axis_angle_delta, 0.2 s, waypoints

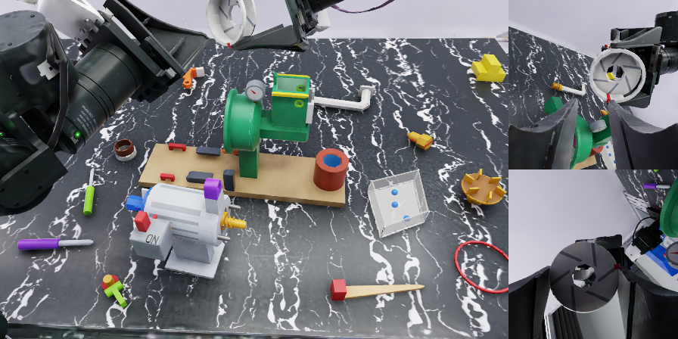R 357 47 256, -4 90 -42, -60 -36 -72, 71. L 313 103 244, 92 -39 11, -36 -65 67, 35. Camera -104 -8 483, 67 5 -74, 6 -100 -2

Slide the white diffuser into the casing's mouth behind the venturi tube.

right gripper: 3.0
left position: 1.1 -0.2 0.1; rotation: -0.35 0.76 0.54 1.6; gripper: 3.5
